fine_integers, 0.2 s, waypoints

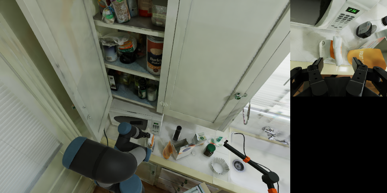R 198 298 237, 49 6 -87, 75 -53 39, 60. Camera -5 -200 1322, 25 60 -76, 93 -37 1
19840,29818,23682,24887,14074,7033,5975

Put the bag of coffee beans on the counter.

20795,29941,22120,24879,14152,7024,5982
